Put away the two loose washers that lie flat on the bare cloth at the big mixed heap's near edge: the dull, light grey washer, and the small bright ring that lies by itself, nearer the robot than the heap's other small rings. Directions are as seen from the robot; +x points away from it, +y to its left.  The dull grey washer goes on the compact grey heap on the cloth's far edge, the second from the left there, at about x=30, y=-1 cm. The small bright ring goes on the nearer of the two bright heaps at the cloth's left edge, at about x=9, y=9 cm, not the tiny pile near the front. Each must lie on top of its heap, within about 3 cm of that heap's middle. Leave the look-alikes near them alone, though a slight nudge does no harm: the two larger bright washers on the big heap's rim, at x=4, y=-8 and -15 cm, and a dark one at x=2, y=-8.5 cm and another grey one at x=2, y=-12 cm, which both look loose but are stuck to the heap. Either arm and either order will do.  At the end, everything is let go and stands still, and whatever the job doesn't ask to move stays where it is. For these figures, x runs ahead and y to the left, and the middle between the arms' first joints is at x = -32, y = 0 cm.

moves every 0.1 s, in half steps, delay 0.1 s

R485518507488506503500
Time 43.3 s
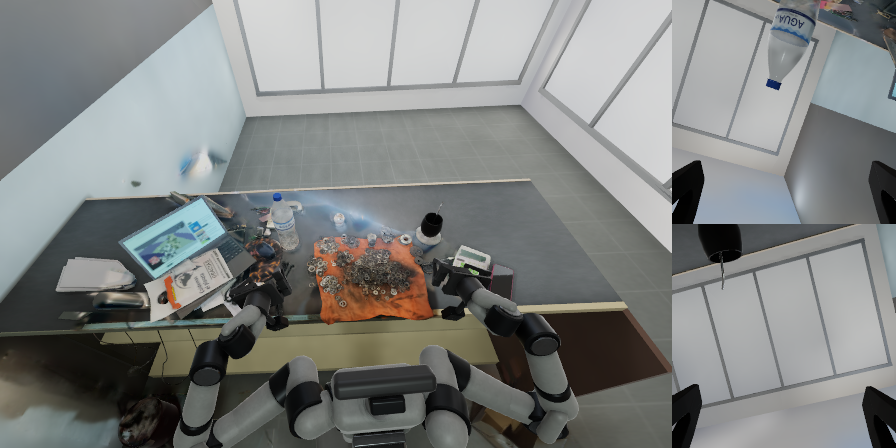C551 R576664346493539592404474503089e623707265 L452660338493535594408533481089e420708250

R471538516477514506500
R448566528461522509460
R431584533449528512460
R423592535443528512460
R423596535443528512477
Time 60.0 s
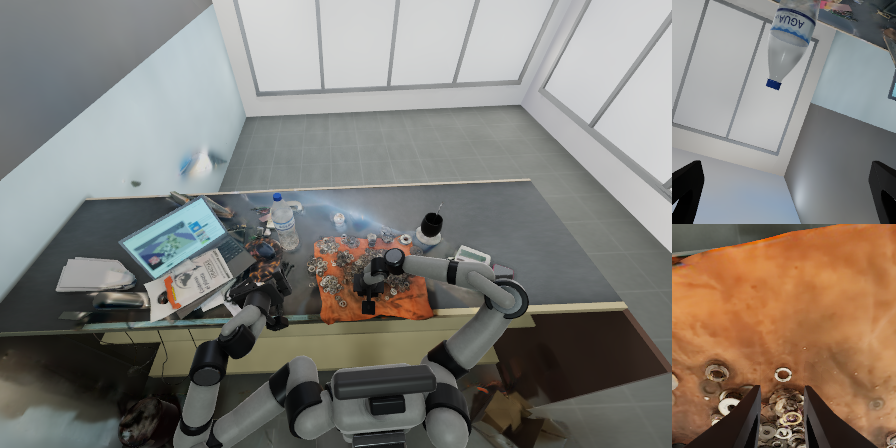C551 R525736357499600500400499508023e601660318 L452660338493535594408533481089e420708250

hold
R500512504
R500522506
R500526506
R500522502
R500516502
R500510502
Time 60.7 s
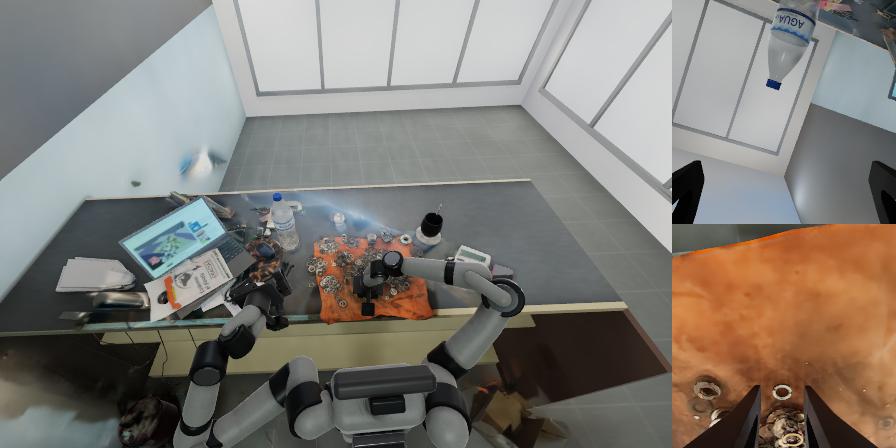C551 R525741357499600500400499508023e601661319 L452660338493535594408533481089e420708250

R500508502
R500508504
R500512504e492494505
R500514504e490494505
R502512500
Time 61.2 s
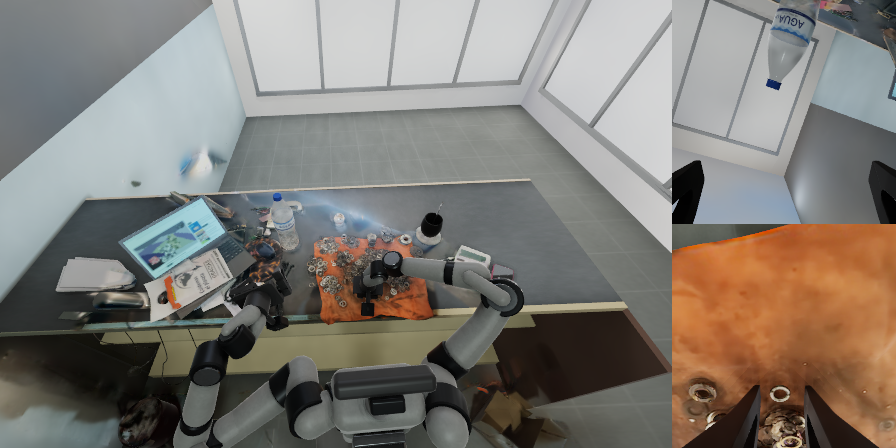C551 R524741358499600501400499508024e600661320 L452660338493535594408533481089e420708250

R502508500
R502508500498500498484
R502508500498500498484
R500508498498500500493
R502504498
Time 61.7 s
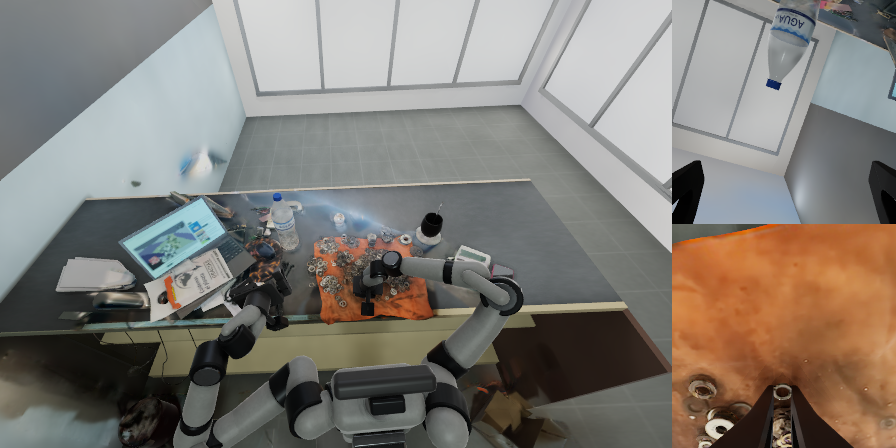C551 R524741358499600501400499508009e600660319 L452660338493535594408533481089e420708250

R502502496
R502502498
R502494498
R502482498
R502466498500500498491
R502450502500500498491
R502464502500500498492
R500482502
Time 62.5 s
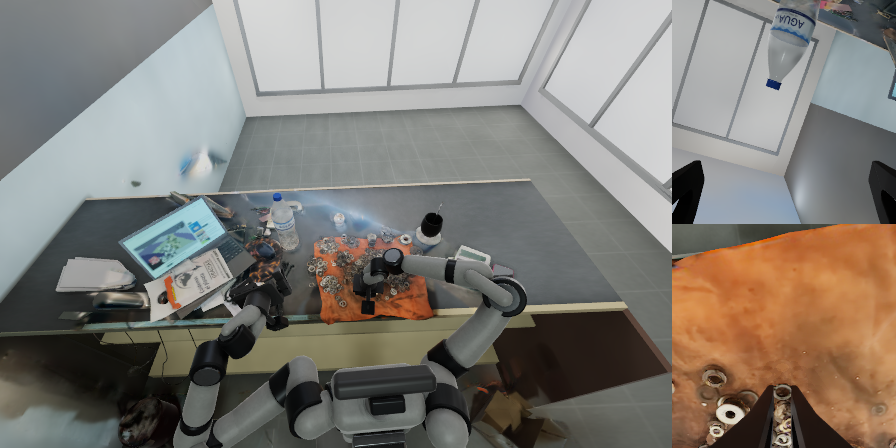C551 R524737357499600499400499509009e600658318 L452660338493535594408533481089e420708250

R502492504
R502494502
R502494502
R502494502
R500496502
hold
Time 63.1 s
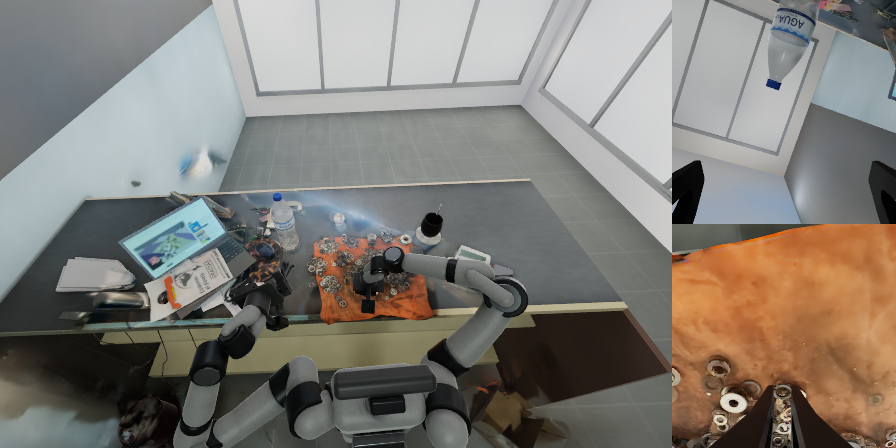C551 R525735357500600500400500509009e600657318 L452660338493535594408533481089e420708250

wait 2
R483484507504500504492
R465470511503500508492
R426468527509500517492
R399476537512500523492
R387496536512500525492
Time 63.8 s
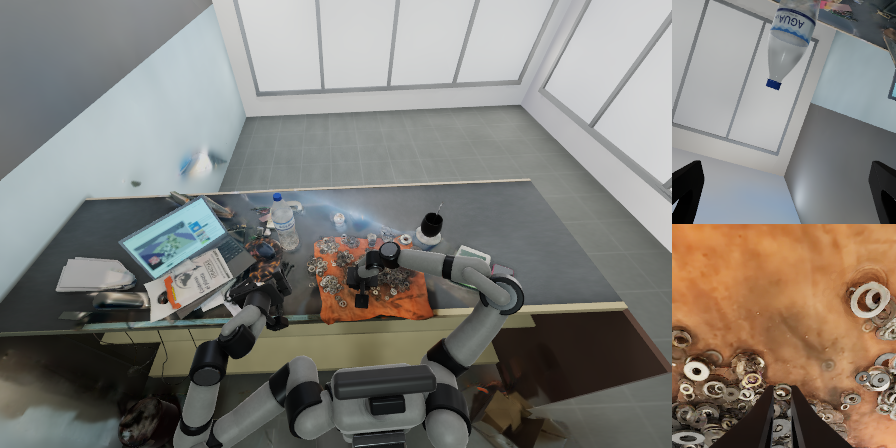C551 R515729361492600505401491508009e596656320 L452660338493535594408533481089e420708250

R393516534508500523492
R418530524507498519492e457530537
R439534518507500515492e470532528
R463536509501500508492
R475530508
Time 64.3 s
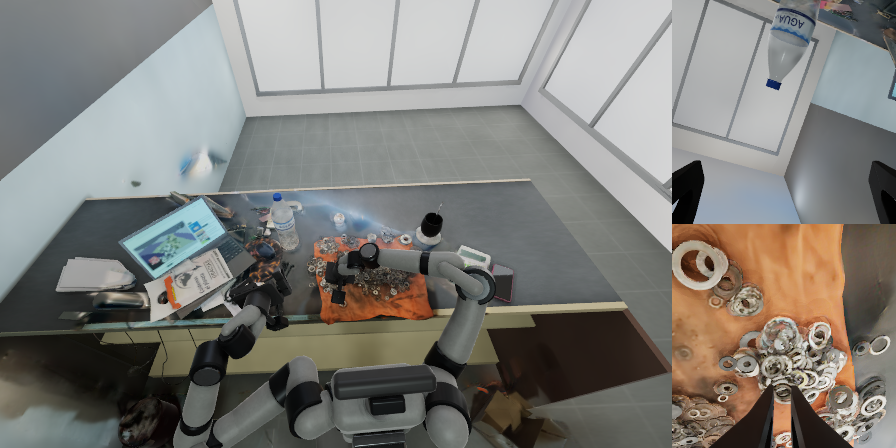C551 R494732368475596511404475507009e586660327 L452660338493535594408533481089e420708250

R484522505
R490520503
R494512504
R498508506
R500506506
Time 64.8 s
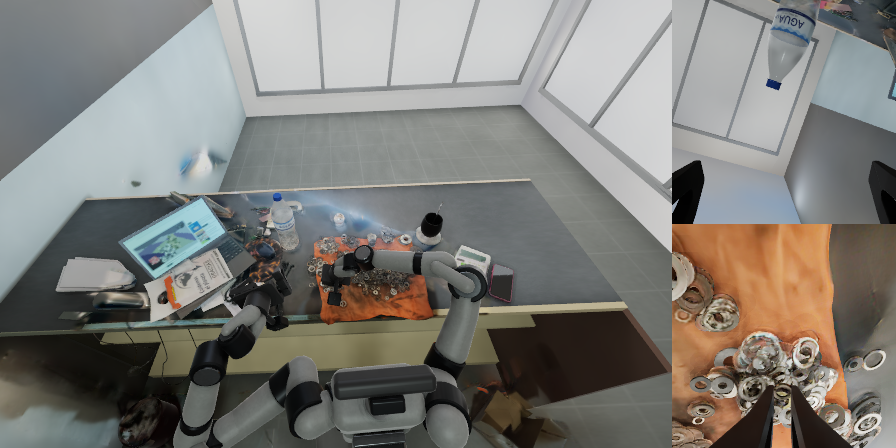C551 R491735368475596511404474506009e583662329 L452660338493535594408533481089e420708250

R500506504
R500506504
R500506504
R500504502
hold
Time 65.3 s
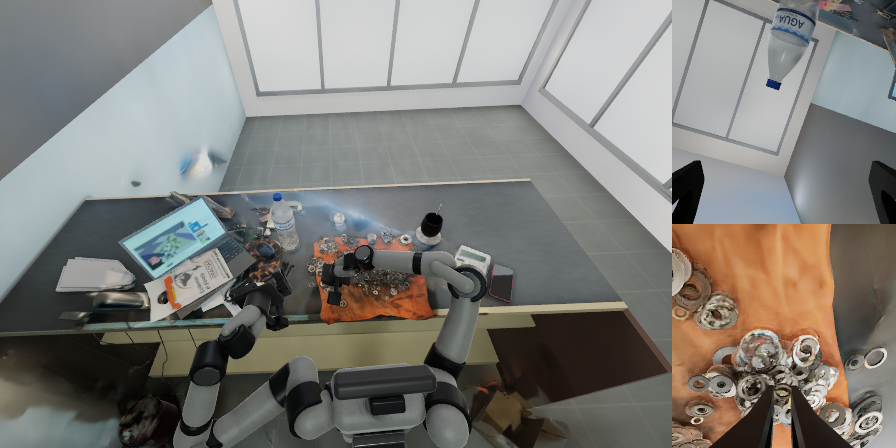C551 R491735369475596511404474506009e583662329 L452660338493535594408533481089e420708250

hold
hold
R500502500500500500514
R500502500500500500513
R500500500500500500511
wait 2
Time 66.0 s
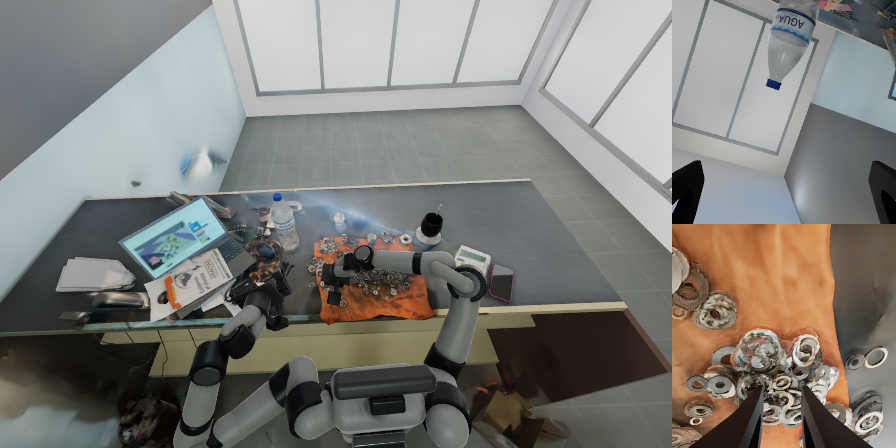C551 R491736369474596511404474506020e583661329 L452660338493535594408533481089e420708250

hold
R504484494
R507468488
R524438468500500500534
R536416444500500498534
R547414435502500498521
R553420434
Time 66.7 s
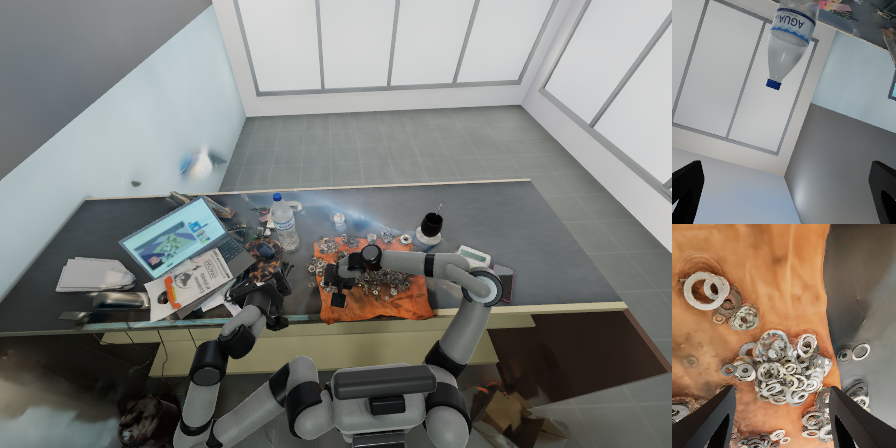C551 R497722360474596511404473507054e591657323 L452660338493535594408533481089e420708250

R544440445
R531454464
R515478481
R507494488
R504498496
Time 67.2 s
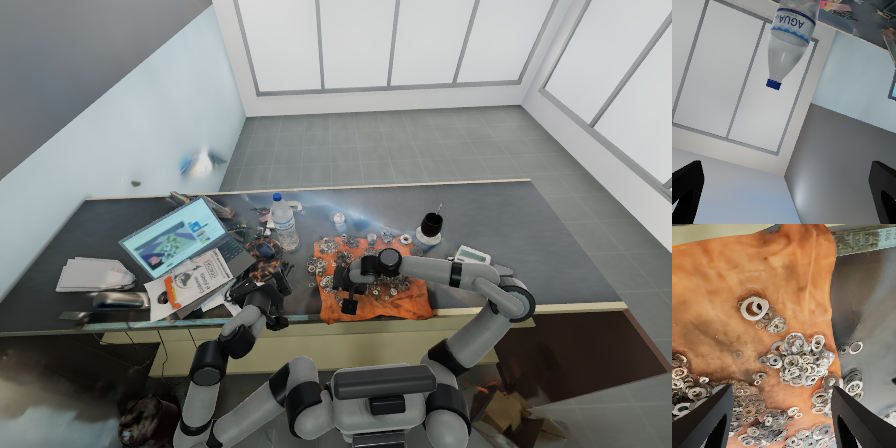C551 R503713352474596512404473507054e600655315 L452660338493535594408533481089e420708250

R502500494
R502500496
R502500494
R502500496
hold
hold
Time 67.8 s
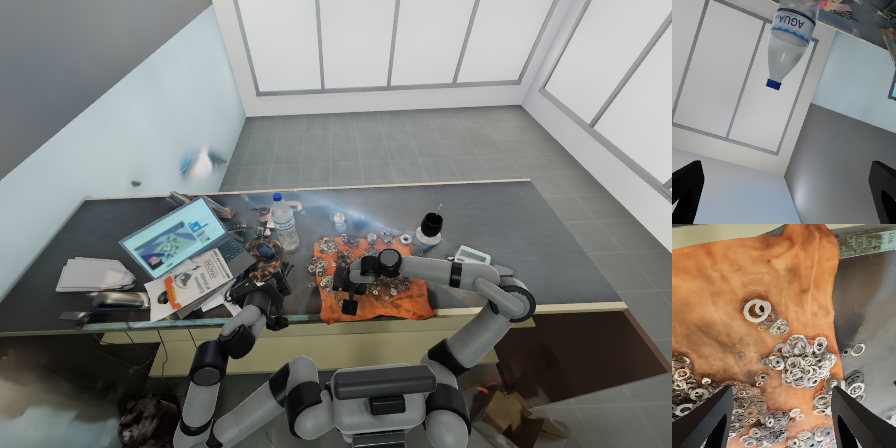C551 R503714352474596512404474507054e600655315 L452660338493535594408533481089e420708250

hold
hold
hold
hold
hold
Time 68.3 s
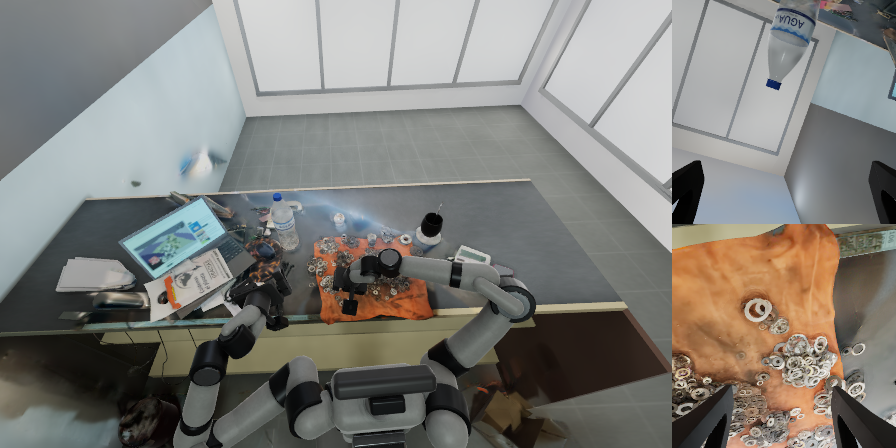C551 R504713352475596512404474507054e600655315 L452660338493535594408533481089e420708250

hold
hold
hold
hold
hold
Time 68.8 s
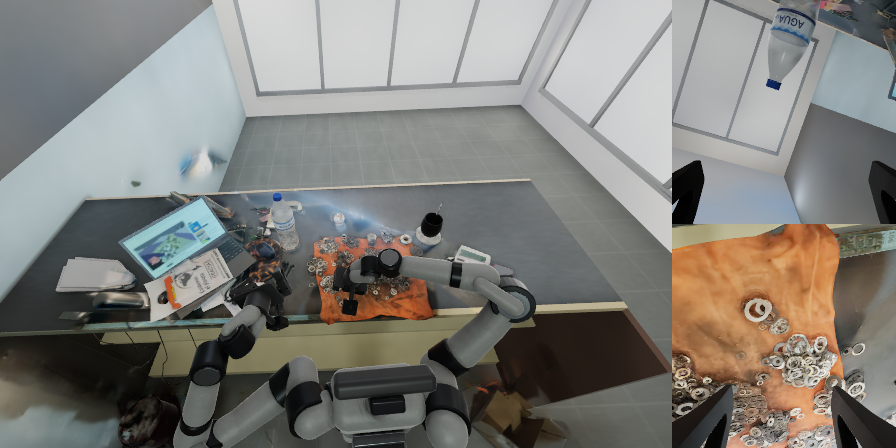C551 R504713352475596512404474507054e600655315 L452660338493535594408533481089e420708250

hold
hold
hold
hold
hold
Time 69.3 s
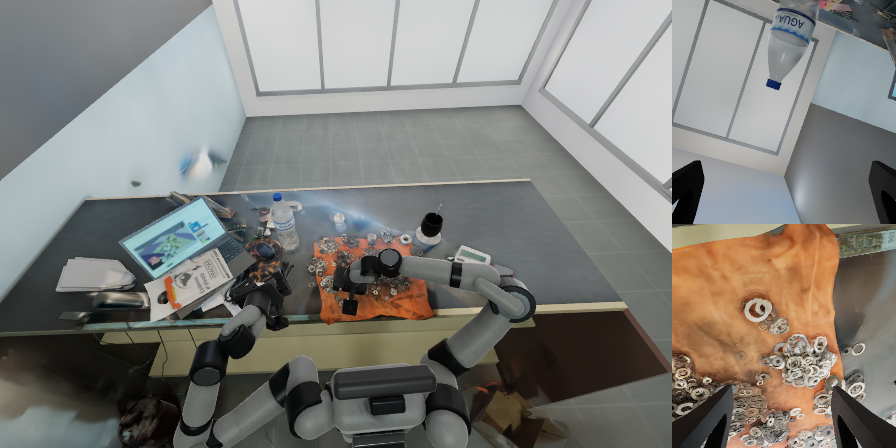C551 R504713352475596512404474507054e600655315 L452660338493535594408533481089e420708250

done
